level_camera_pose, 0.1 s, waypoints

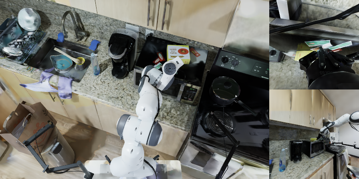R 241 1307 988, 14 77 62, -98 1 20, 0. Camera 1617, 0 85 53, 100 0 0
R560827497514577562402501520000

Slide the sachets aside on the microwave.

R554836492511581557402500520001
